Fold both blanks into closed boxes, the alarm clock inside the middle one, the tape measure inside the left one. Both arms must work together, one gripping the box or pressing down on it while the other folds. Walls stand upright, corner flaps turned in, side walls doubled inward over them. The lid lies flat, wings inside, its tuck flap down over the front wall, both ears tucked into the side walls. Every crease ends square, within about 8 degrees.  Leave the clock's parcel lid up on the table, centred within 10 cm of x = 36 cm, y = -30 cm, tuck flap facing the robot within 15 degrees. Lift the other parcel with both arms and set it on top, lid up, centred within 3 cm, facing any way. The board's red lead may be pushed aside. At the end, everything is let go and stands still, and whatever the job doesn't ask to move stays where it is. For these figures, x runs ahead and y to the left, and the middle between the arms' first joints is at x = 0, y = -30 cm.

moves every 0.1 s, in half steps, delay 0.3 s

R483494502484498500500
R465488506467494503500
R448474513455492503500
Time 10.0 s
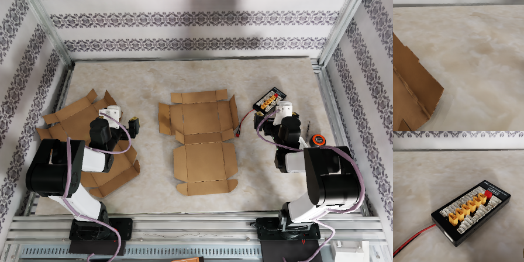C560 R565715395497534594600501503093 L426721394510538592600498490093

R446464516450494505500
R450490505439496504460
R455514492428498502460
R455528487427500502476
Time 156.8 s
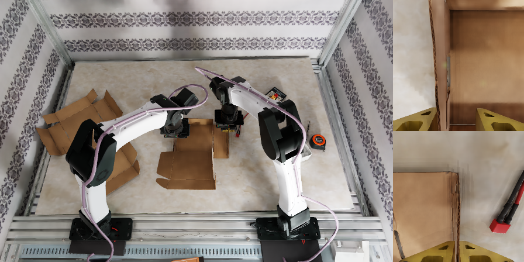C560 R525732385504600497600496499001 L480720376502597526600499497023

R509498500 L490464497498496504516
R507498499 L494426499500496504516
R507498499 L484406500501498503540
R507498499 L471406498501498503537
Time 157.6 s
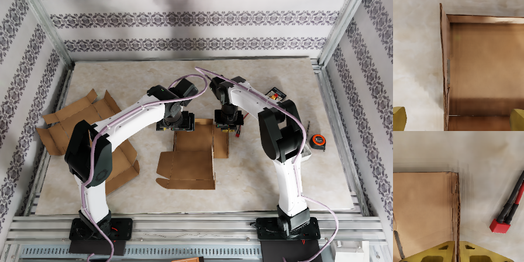C560 R525732385504600497600496499001 L478710378502596526600499498075

R505498498 L458498482496504503500
R504498500 L466494487
L471490487
L476486489
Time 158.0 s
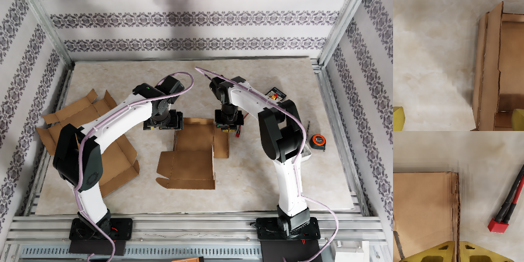C560 R526732385505600497600495498001 L469709378499597525600501500075

L480486491
L481488492
L482488495
L488488493
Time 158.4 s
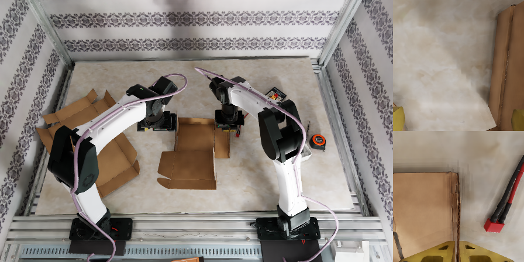C560 R526732385506600497600494498001 L464710376498597524600502500075

L497486496
L505486496
L505486496
L505486496
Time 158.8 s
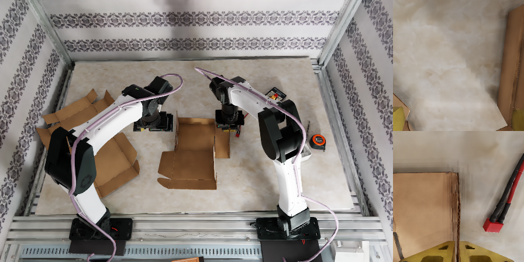C560 R526732385507600497600493499001 L461710376498597523600503500075

L505486496
L505486496
L505486496
L504488497
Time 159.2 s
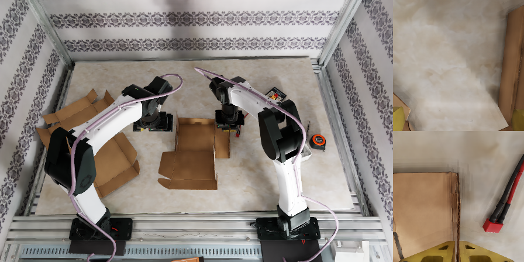C560 R526732385507600497600493499001 L461710376498597523600503500075

L504494497
hold
hold
hold
hold
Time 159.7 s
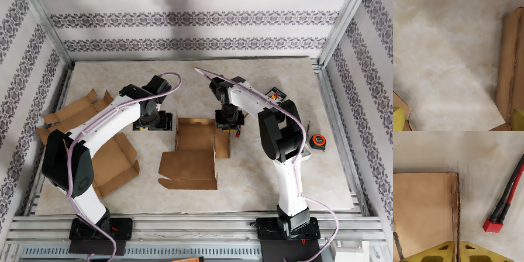C560 R526732385507600497600493499001 L461708376499597525600501499075

hold
L505530503
L512560504499502502500
L512556504
L528548508
L542546511503502499500
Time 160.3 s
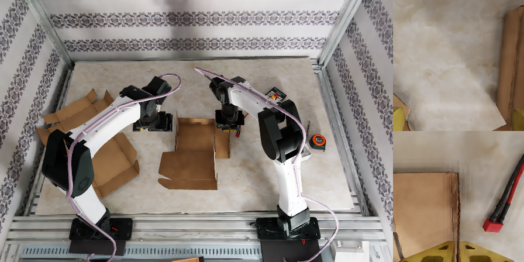C560 R526732385507600497600493499001 L461711375499597524600501499075

L553548508502500501500
L554544506504498502500
L551540507505494503500
L547538509507492504500
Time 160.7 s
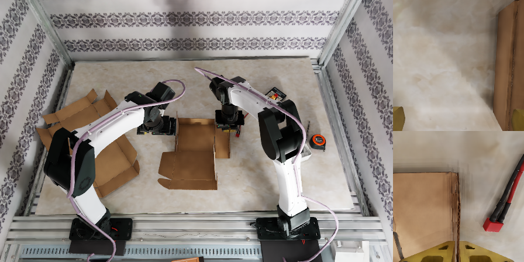C560 R526732385507600497600493499001 L466715375501596526600500495075

L540546510509490505500
L535552512511488506500
L526558511513488505500
L518564512515490506500
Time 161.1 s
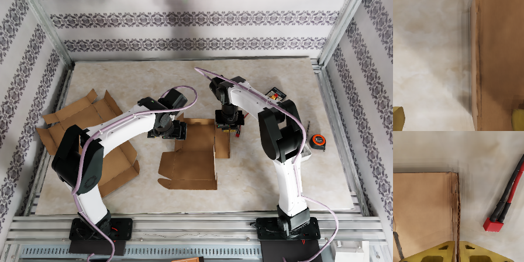C560 R526732385507600497600493499001 L473718375503596528600499493075

L510566512516490504500
L504562514514490503500
L503552515512490504500
L499550515509490505500
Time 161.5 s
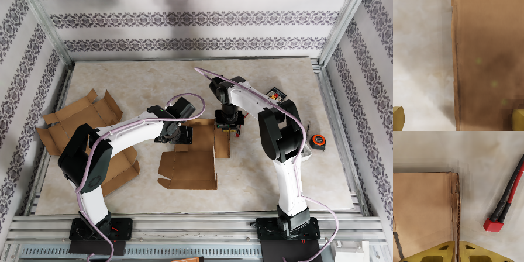C560 R526732385506600497600494499001 L478725374503594534600500493075

L500544516509492505500
L498542512506492506500
L498540512506492506500
L498538512504492505500
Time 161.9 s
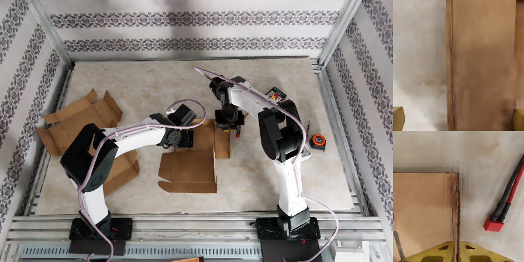C560 R526732385506600497600494499001 L479730375503592539600499494075

L496534507503492506500
L494528506501492507500
L494524503501492507460
L494524503499492506460
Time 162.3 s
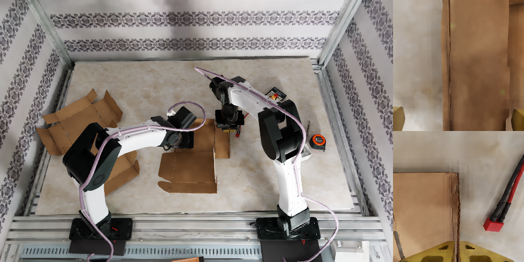C560 R526732385506600497600494499001 L479732376503591540600499495075

L494524503499492506460
L495520502500494504460
L496518503500496504462
L502508501499498502494
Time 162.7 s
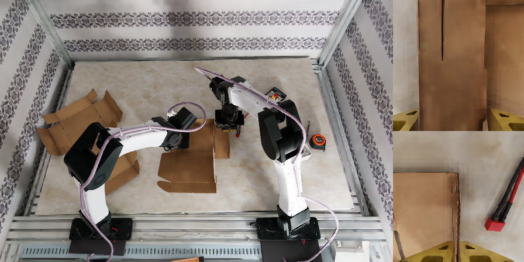C560 R526732385506600497600494499001 L479733376502591541600500496040

L503508499
L503508499
L503508499
L502506501
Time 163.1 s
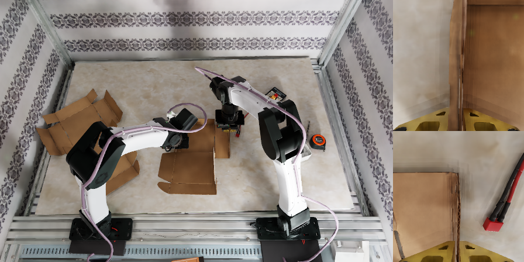C560 R526732385506600497600494499001 L478735377499591542600502498005

L501504503499498497496
L501504503
L501504503
L501504503
L502504501
L502504501
L502504501
L501504503
L502504501
R493484496500496487499 L502504501
R488468493500494475499 L502504501
R479456493500494466499 L502504501
R475458491499496463499 L502504501
R470466488497498471499 L502506501
R466472487498498478499 L502506501
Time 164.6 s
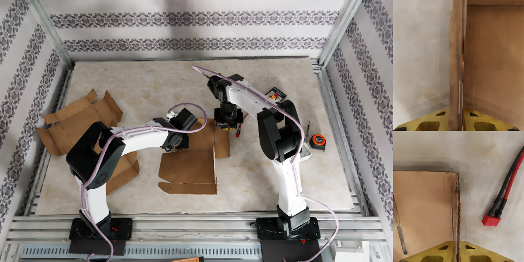C560 R525727386513599498599487500001 L478734377499591542600502499005

R462478486497500496499 L504504500
R455482487497500510499 L504506500
R459488487495500522499 L504506500
R459490487496500532499 L504506500
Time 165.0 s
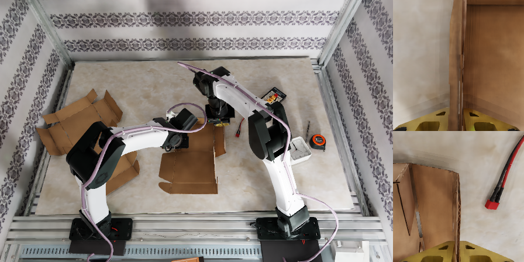C560 R520722386521598499598479501001 L478734377499591542600502499005

R458494489497502539499 L504506500
R450496487495502547499 L504506502
R461498488495500534499 L502506501
R474502489495500518499 L503506499
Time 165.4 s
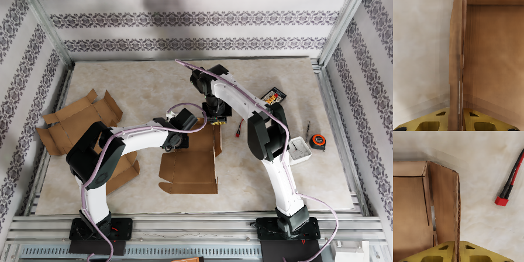C560 R517719386513599500599487500001 L478734377499591542600502499005

R486506488494500506499 L504506500
R492506489 L504506500
R495506488495502502523 L504504500
R495506488495502502523 L504504500
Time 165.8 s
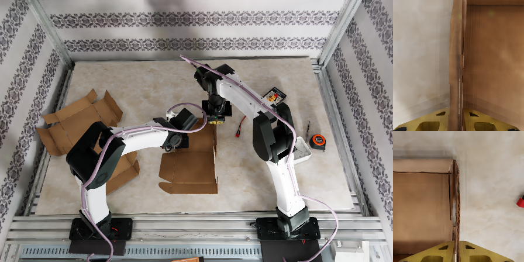C560 R513719386502600500600498500001 L478734377499591542600502499005

R497506489496502500516 L504504500
R498506490 L504504500
R499506493 L504504500
R501506494 L504504500
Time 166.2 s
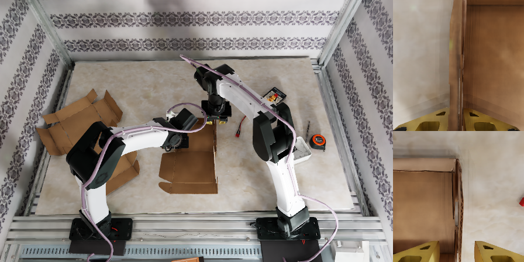C560 R512719386501600499600499501023 L478734377499591542600502499005

R502472496498502499516 L504504500
R501440498498502499516 L504504500
R513422500498502499540 L504504500
R527424496498502499537 L505504498
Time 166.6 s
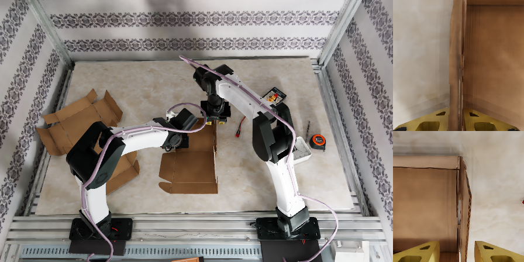C560 R512718386501600499600500501031 L478734377499591542600502499005

R559466484491502495521 L505504498
R572490480490500493500 L505504498
R578494485494500494500 L504504500
R560480494 L503504499
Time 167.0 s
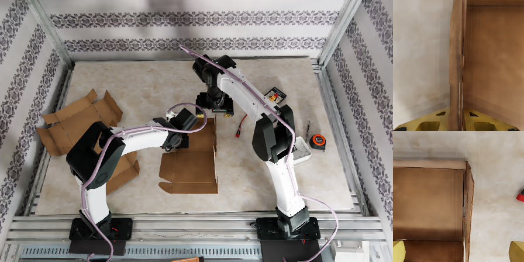C560 R511709387499600501600501501075 L478734377499591542600502499005

R545470501505498503500 L503504499
R536468505510496503500 L504504500
R537470506510498503500 L505504498
R535472507510498503500 L504504497
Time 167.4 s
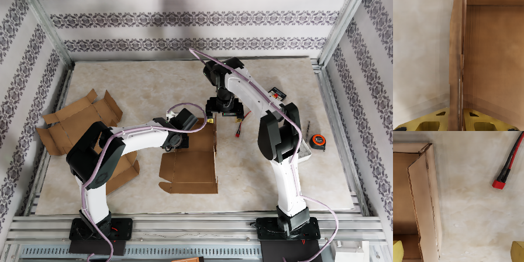C560 R521712384503600493600497500075 L478735377499591542600502499005

R533472511510498503500 L503504499
R530472512510498503500 L503504499
R529472509510498503500 L503504499
R522472510510498503500 L503504499
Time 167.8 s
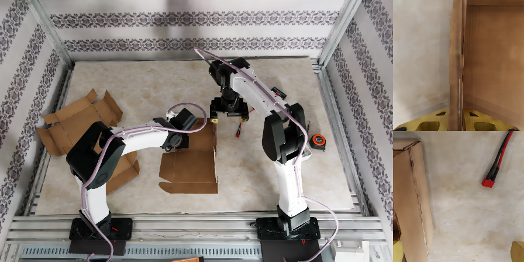C560 R524712383503600493600497500075 L478735377499591542600502499005

R513472509510498503500 L503504499
R509472509510498503500 L504504497
R509472509510500503500 L504504497
R509472509510500503500 L504504497
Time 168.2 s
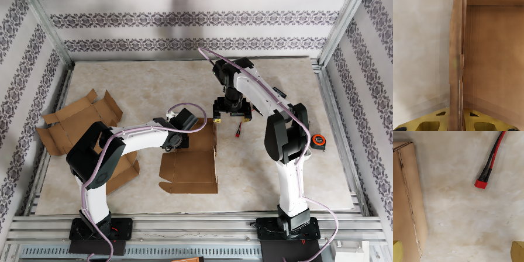C560 R526712384502600493600498501075 L478735377499591542600502499005

R509472509510500503500 L503504499
R509472509510500503500 L503504499
R509472509510500503500 L504504497
R510474507508500502500 L504504497
R510482507506500501500 L503504499
R506492506 L503504499
L504504497
L504504497
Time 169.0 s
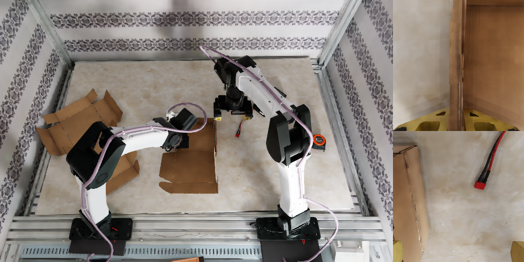C560 R527709384501600496600499501075 L478735377499591542600501499005

L503504499
R504528502 L503504499
R507556504 L504504497
R496570500 L504504497
R479566500498498499500 L504504497
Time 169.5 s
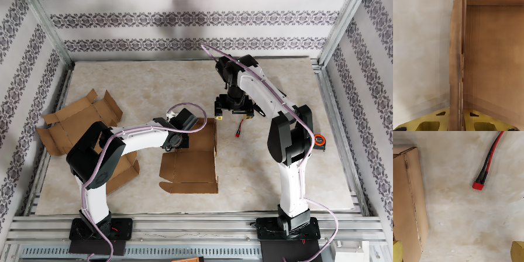C560 R527709385500600497600500501075 L478735377499591542600501499005

R457544509 L501504498
R445534509502500501500 L501504498
R438542501 L504504497
R438548501 L502504496
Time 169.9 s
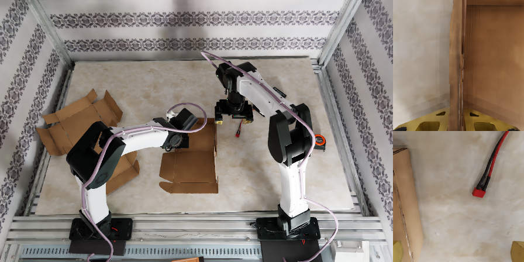C560 R527716385500600498600500501075 L478735377499591542600501499005

R446556499495504497500 L502504496
R453562500493506496500 L501504498
R461570497493506496500 L502504496
R466576495493506496500 L504504497
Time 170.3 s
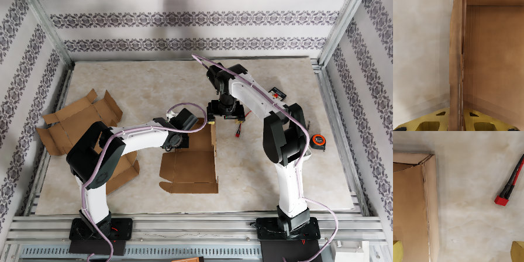C560 R520717385499600500600501504075 L478735377499591542600501499005

R476580494493506496500 L502504496
R483586489493504496500 L502504496
R490594485491504495500 L501504498
R491596486491504495500 L502504496
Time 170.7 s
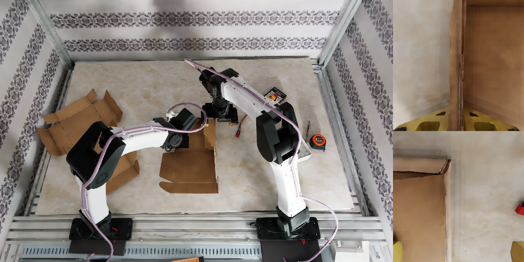C560 R515723386499600501600501503075 L478735377499591542600501499005

R490578488491504495500 L502504496
R490560488491504495500 L502504496
R491546486491504495460 L502504496497502501526
R492542485491504495460 L502504496497502501526
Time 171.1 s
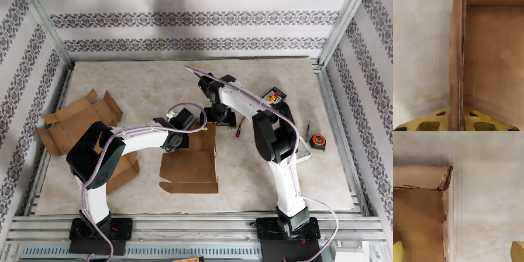C560 R515730386499600500600501503075 L478735377499591542600501499005

R494542481491504495460 L502502496497502501518
R496542482491502495464 L500490500
R498538483491502495474 L499486502
R500528487491500495495 L499486502
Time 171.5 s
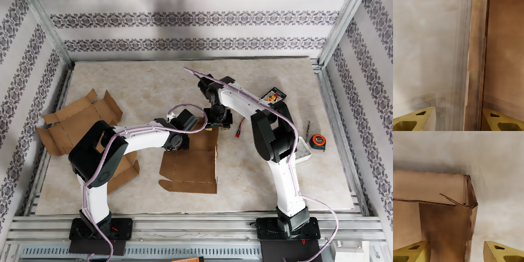C560 R514731387499600501600501502031 L478737377499591541600502499029

R499528486493500496495 L502486501
R499526486493500496495 L502488501
R499526486493500496495 L502458492
R499526486492500498495 L502430483504502497500
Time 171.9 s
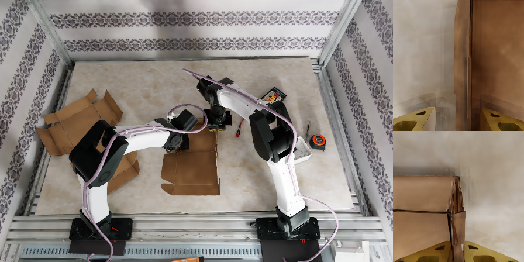C560 R514733387500600501600500501005 L478737377499591540600502499029

R500526487492500498495 L503404477505500496500
R499524488493500496495 L506418480505500496500
R499524488493500496495 L503424472498496490521
R500524487493500496495 L494432460491492486521
R499524488493500496495 L485444460484486475511
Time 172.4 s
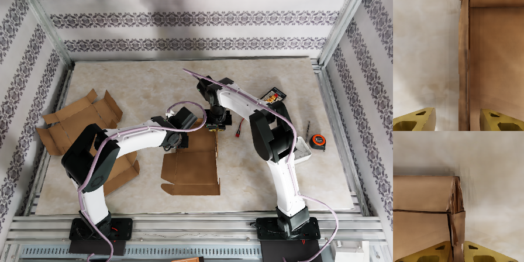C560 R514733387500600501600500501005 L479726375502590543600499497029

R501524489493500496495 L483454468480480462500
R501524489493502496495 L482466474474478455500
R501524489493502496495 L474478472471476453500
R501522489493500496495 L477482463467480451500
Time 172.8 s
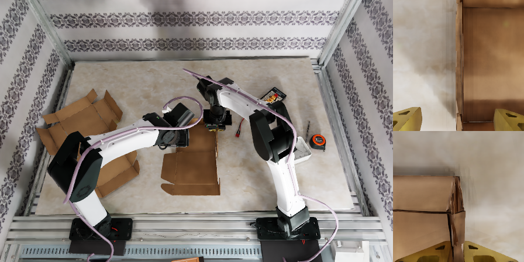C560 R514733387500600501600500501005 L478719371508591540600492499050

R501522489493500496495 L481478458468482449500
R501522489492502498495 L487472461467482446500
R501522489493502496495 L487472461467482446500
R503522490493502496495 L489470460467484446500
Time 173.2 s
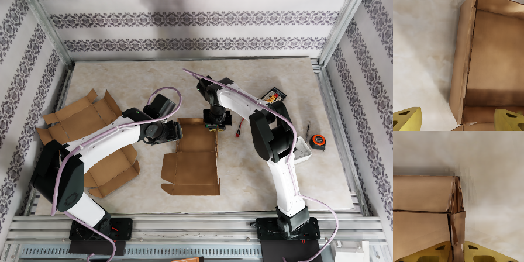C560 R514733387500600501600500501005 L473713370524591533595470511050

R503522490493502496495 L490470456467486446500
R503522490493502496495 L490464438471486448500
R503522490493502496495 L490458422472488451500
R503522490493502496495 L497468430477492463500
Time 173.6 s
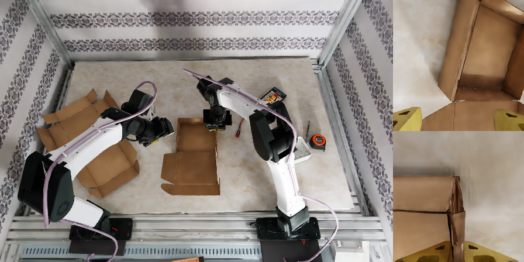C560 R514733387500600501600500501005 L468707368546585526581448526050

R503522490493502496495 L501474435483498477500
R503522490492502498495 L503490436485500490500
R503522490492502498495 L499498434488502498500
R503522490493502496495 L496498439488500501500
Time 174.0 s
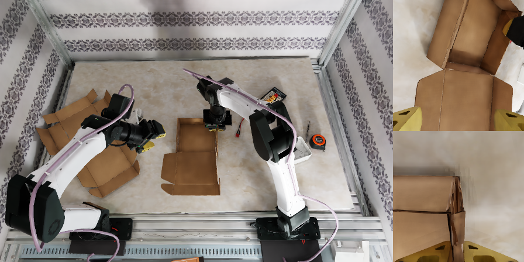C560 R514733387500600501600500501005 L466701361559577524570437533050

R503522490493502496495 L499500447490500502500
R503522490493502496495 L496508457489500503500
R503522490493502496495 L493512462489498503500
R503522490493502496495 L493512467491498504500
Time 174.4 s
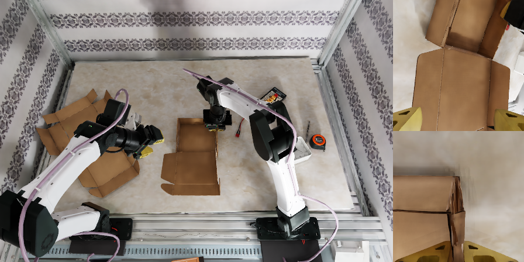C560 R514733387500600501600500501005 L466698354561576522569435532050

R503522490493502496495 L494510469491498504500
R503522490493502496495 L496512482491496504500
R503522490493502496495 L495516493491496504500
R503522490493502496495 L497516496492496502500
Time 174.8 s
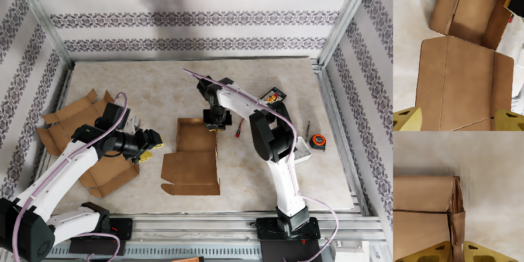C560 R514733387500600501600500501005 L465697350560577521570436532050

R503522490492502498495 L497516496492496502500
R503522490492502498495 L497516496492496502500
R503522490493502496495 L497516496492496502500
R503522490493502496495 L497516496492496502500
R503522490493502496495 L497516496492496502500
R503522490493502496495 L498516495492496502500
R503522490493502496495 L498514495495498502500
R503522490493502496495 L500508496
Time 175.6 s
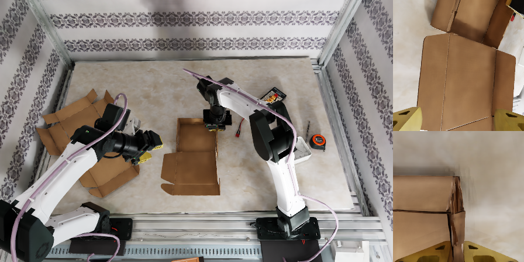C560 R514733387500600501600500501005 L465697349560578520570437533050

R503522490493502496495
R503522490493502496495
R503522490493502496495
R503522490493502496495
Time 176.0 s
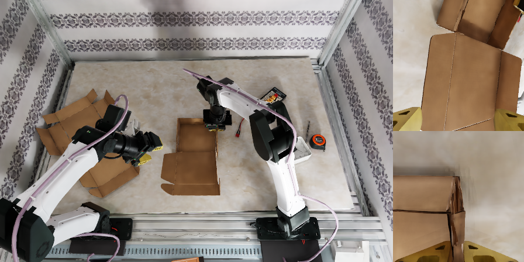C560 R514733387500600501600500501005 L465699348559579519571439535050

R503522490493502496495
R503522490492502498495 L505528496504506497500
R503522490492502498495 L511558492507510495500
R503522490493502496495 L512548495508510493500
R503522490493502496495 L520536504516512491500
R503522490493502496495 L528526515524514485500
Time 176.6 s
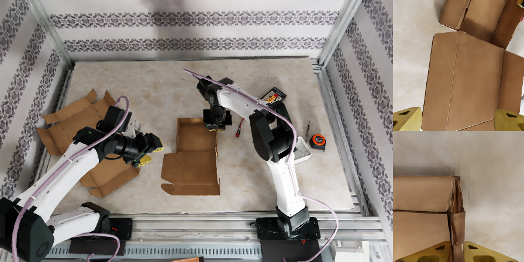C560 R514733387500600501600500501005 L464705346558580516572441537050

R503522490493502496495 L529546509524516485500
R503522490493502496495 L528554506521518486500
R503522490493502496495 L526522516520514488500
R503522490493502496495 L523490526518508487500
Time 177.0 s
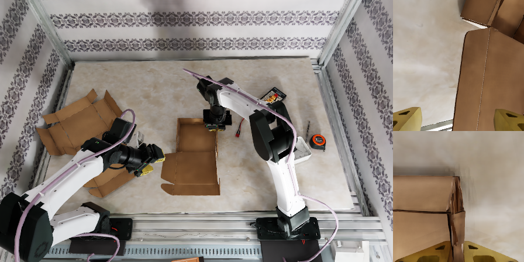C560 R514733387500600501600500501005 L465714344558580515572441535050

R503522490493502496495 L520470526518506487500
R503522490493502496495 L518472521516506488500
R503522490492502498495 L534472518515506490500
R503522490492502498495 L552472517515506490500
